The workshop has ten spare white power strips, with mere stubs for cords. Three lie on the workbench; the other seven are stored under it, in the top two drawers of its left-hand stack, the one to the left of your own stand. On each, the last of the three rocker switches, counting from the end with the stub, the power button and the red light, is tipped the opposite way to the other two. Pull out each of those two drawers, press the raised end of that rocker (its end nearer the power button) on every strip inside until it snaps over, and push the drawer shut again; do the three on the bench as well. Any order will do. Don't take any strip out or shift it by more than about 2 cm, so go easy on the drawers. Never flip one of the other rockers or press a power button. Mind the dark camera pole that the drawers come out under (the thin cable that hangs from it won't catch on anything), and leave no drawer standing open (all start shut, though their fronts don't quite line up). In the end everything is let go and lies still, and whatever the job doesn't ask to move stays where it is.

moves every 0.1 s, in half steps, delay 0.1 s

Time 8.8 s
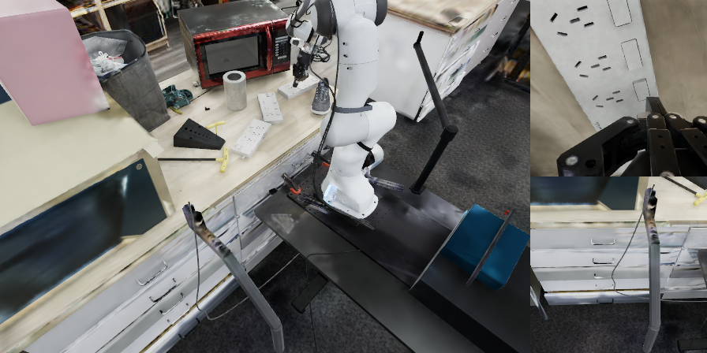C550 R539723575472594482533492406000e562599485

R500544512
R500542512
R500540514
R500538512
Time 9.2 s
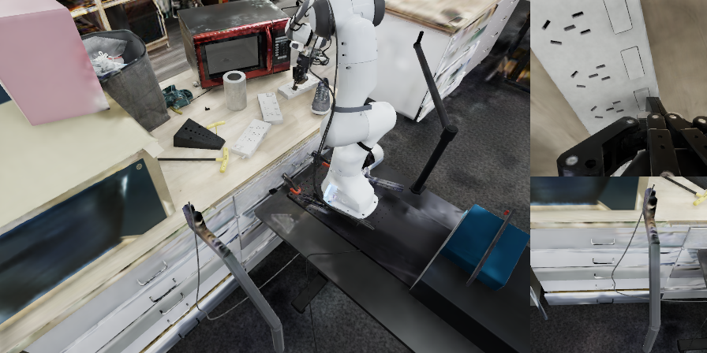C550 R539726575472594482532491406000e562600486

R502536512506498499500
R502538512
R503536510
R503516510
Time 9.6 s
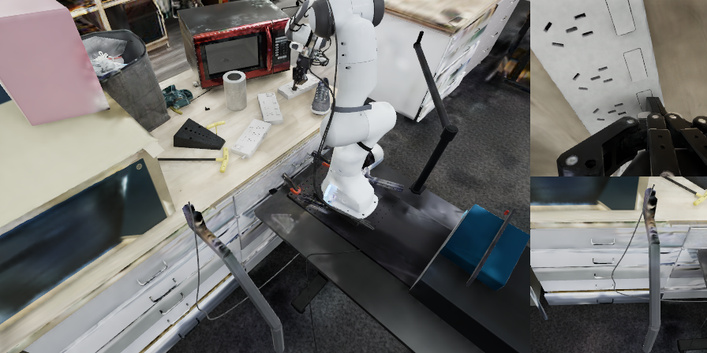C550 R539726576472594482532492406000e562600486

R503496508
R503472508
R503448508
R481432479506502485500
R461424448508506471500
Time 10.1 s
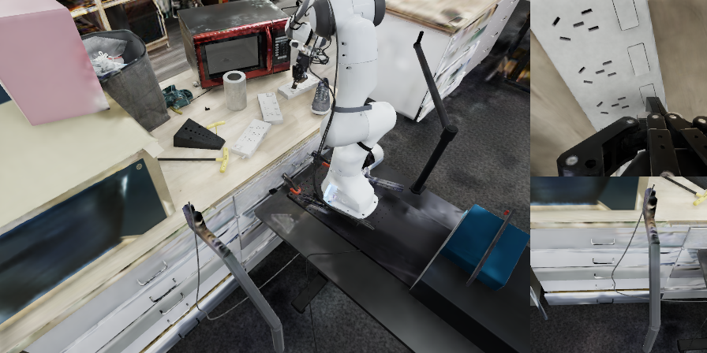C550 R538722577472595484532493405000e562598483

R427442401512514459500
R401462365517520452500
R392486346524524455500
R393502338527524461500
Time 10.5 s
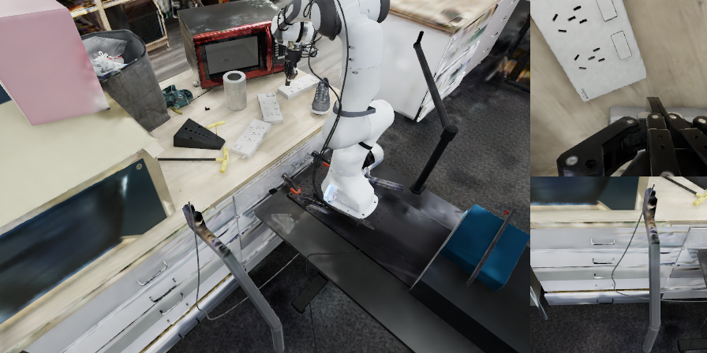C550 R525714563493599489522491403000e560592471

R399510339530524470500
R406514344530526476500
R408516348530526484500
R407516352532524490500
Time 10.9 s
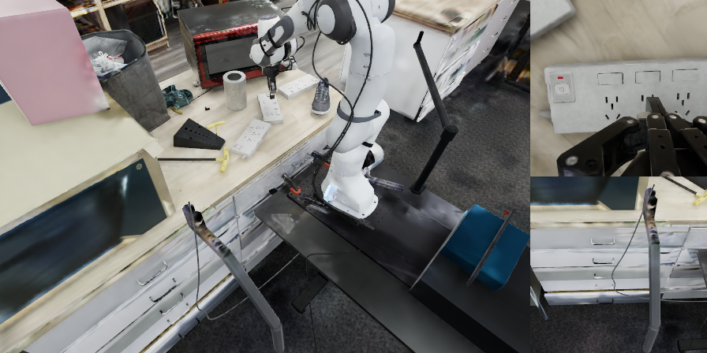C550 R507716538509600501508500400000e561587458

R409516356533522496500
R412516359533520498500
R429512381528516502500
R442510405524512505500
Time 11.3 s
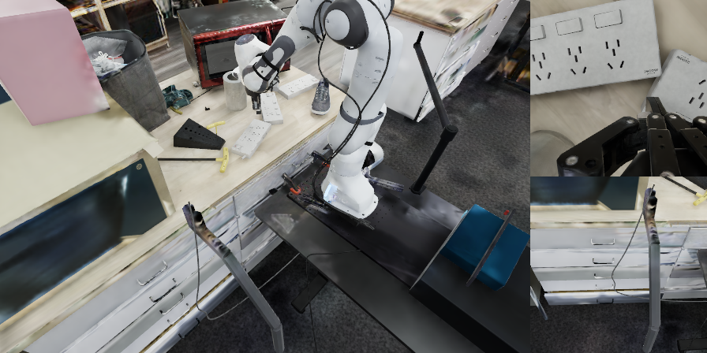C550 R493719516514598513497514401000e561585451

R467504447515508506500
R487500480509504505500
R496498499507500505500
R499496508505498505500
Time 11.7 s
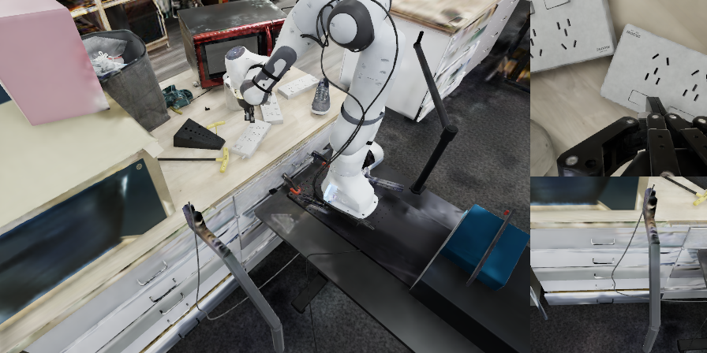C550 R489720509514597517493518402000e560585448

R499496506505498505500
R499498506505498505500
R501498506
R501498504
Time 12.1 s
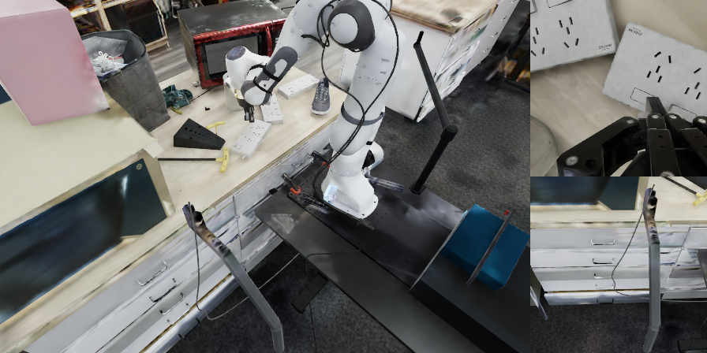C550 R489720509513597519493520402000e561585448

hold
hold
hold
hold
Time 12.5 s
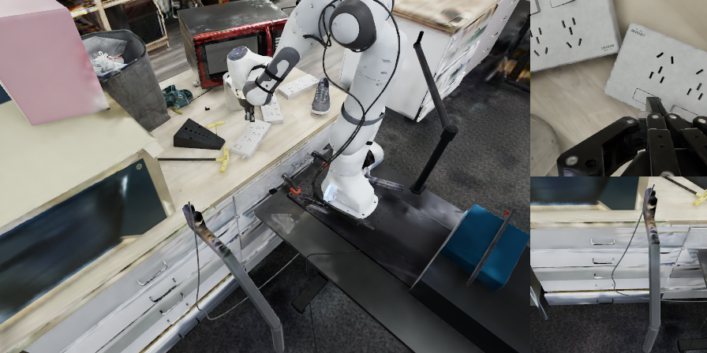C550 R489719509512597520493521402000e562584447

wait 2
R500510502
R500518502
R500528502
R498538502
R496542501
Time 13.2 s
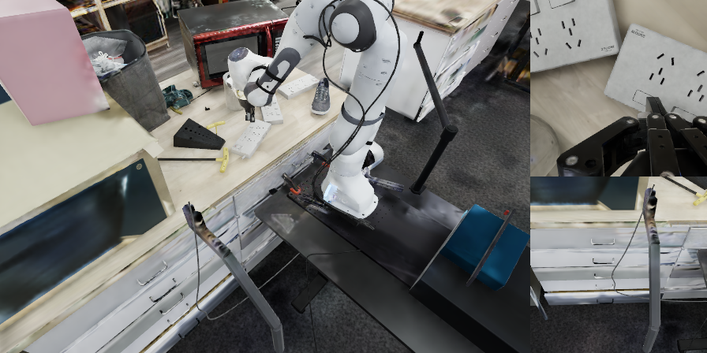C550 R490721509512597520493521403000e561585448

R495544503
R495542503
R495538503
R495536503
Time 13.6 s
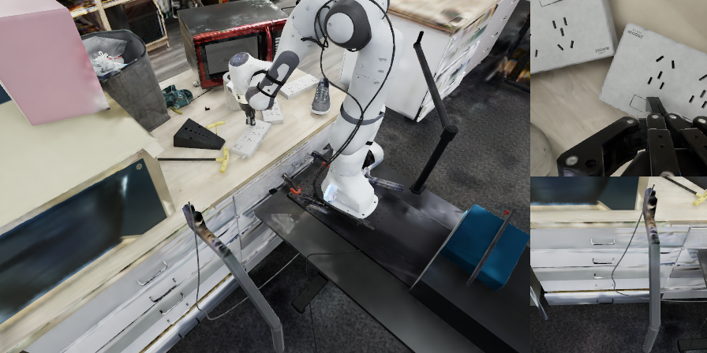C550 R490726509512597520493521403000e559585450

R494534503
R495532503
R495532503
R495534503
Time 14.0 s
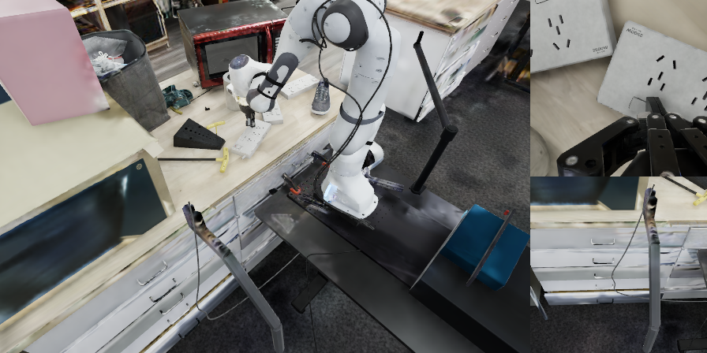C550 R489726509511597521493522403000e558586450

R497534504
R498514502
R498494502
R498470502
R498446502
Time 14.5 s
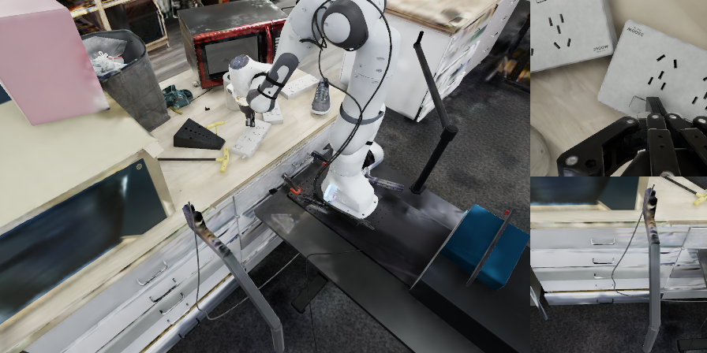C550 R489726510511597521493522403000e559585450

R484432466501496494500
R474428426503490492500
R457446371507484491500
R446464331509482491500
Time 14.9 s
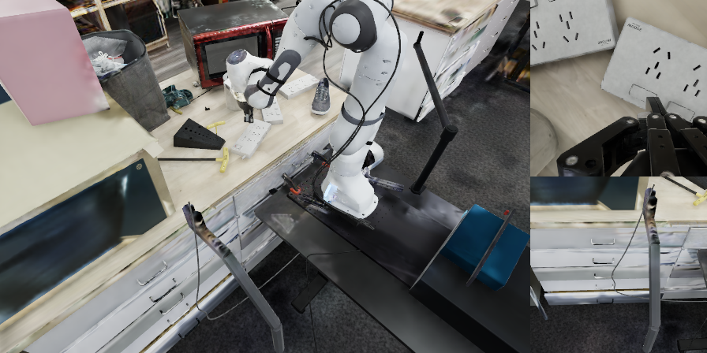C550 R485718504511596524497525403000e562584445

R449484311513480494500
R455496308515478496500
R465504316516478500500
R468506322516478502500
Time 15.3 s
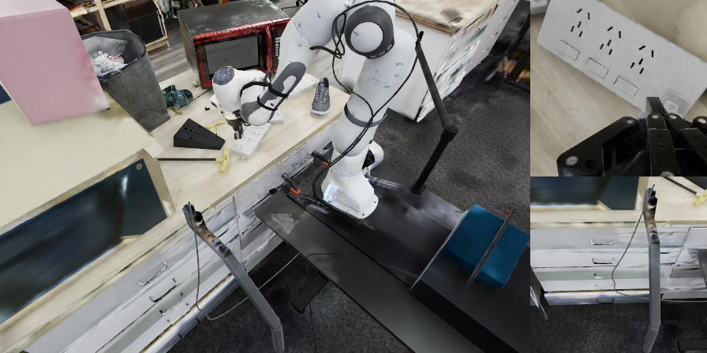C550 R476717475508595532508531405000e564584438

R469508324515478508500
R467508326515478512500
R463514323514476518500
R462520319513474522500
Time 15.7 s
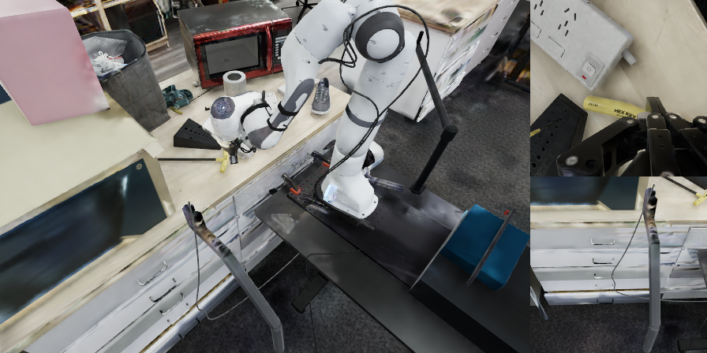C550 R471718449497592540517540410000e564584433

R456534318510472528500
R452546316508472529500
R446560331504472529500
R436570344502474529500
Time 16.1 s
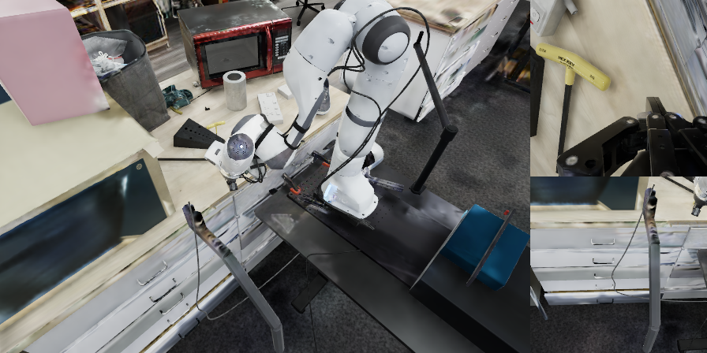C550 R466721424475585546524551417000e559585430

R430578363500476528500
R426584375498476526500
R423586387503476525500
R420586392504476527500
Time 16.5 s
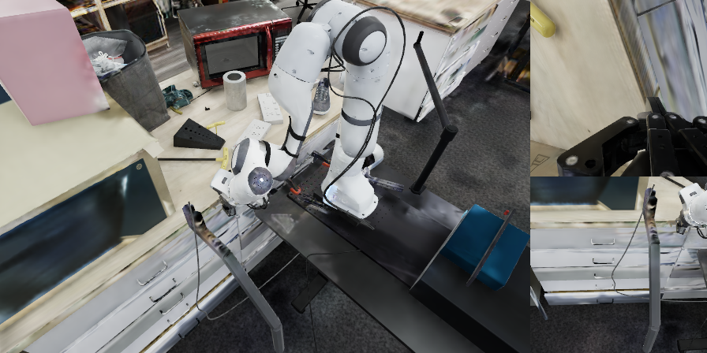C550 R459730407455579541528556422000e544590431

R415586396506474527530
R413588397506472529530
R402590390510468532527
R391592382512462534519
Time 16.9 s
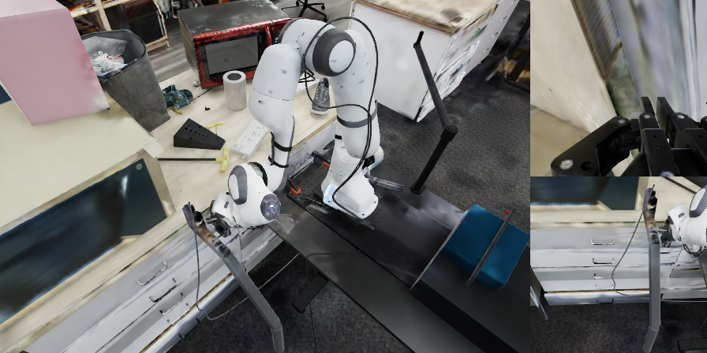C550 R448740393436569534531564430020e527599428

R378594370517456535510
R369598363521450535500
R365596365527448536500
R364594369529448536500
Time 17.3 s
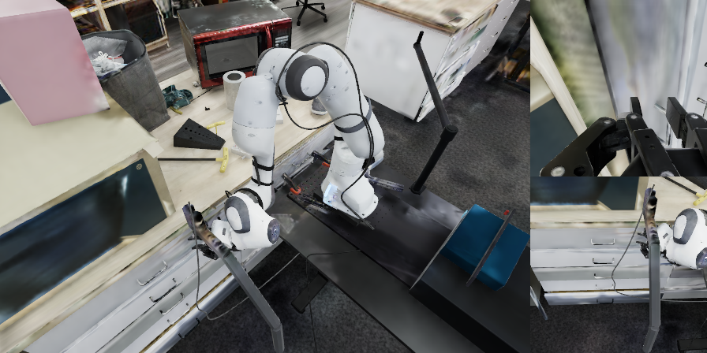C550 R432749375417552519535576445031e513614421

R382584389528456530500
R400572408529464526500
R431550442522478517500
R456532466515490510500
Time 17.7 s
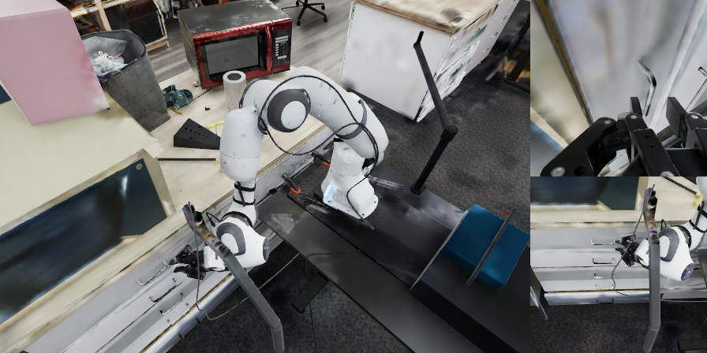C550 R418758361408539504535585462031e505629414

R476520483509498505500
R485512490507500505500
R489510492506500503500
R491512495506500503500
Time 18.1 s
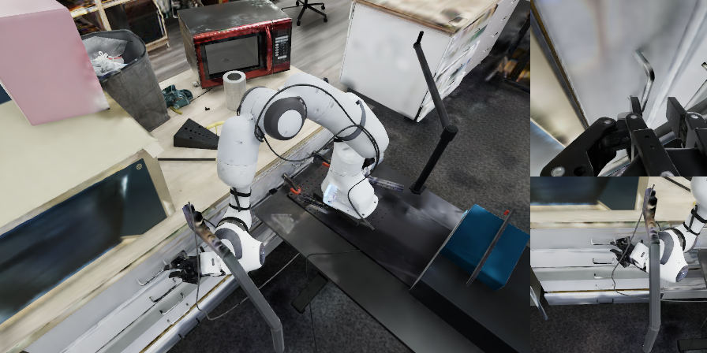C550 R416759359408538504534587464031e504633412

R493512495
R496512497
R498508500
R500504502
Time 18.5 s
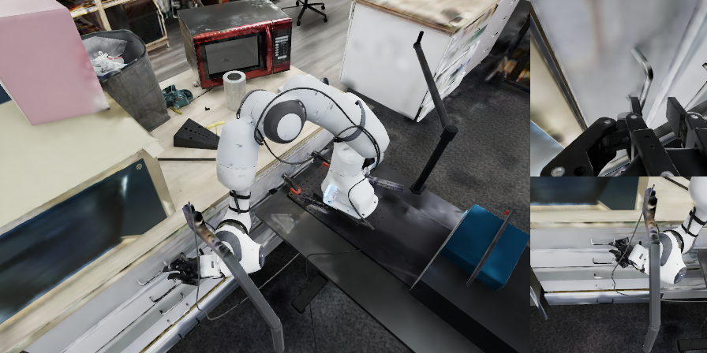C550 R415761358407537504533588466031e504634411

hold
R499496504
R500496502
R502496502
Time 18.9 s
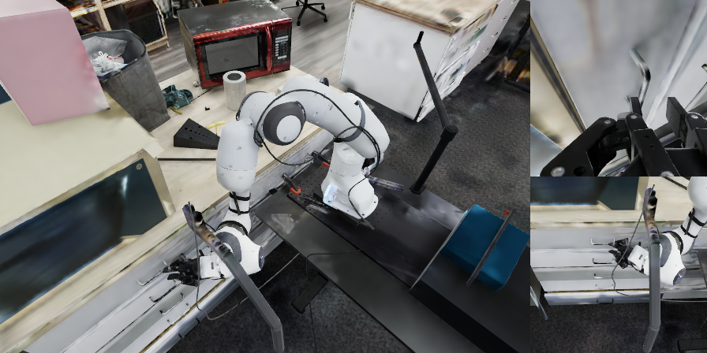C550 R415761359407537504533588466031e503635411

R502498502
R504498503
R504498503
R502498502
R502498502
R484504502
R466512501
R455516502
R452526499
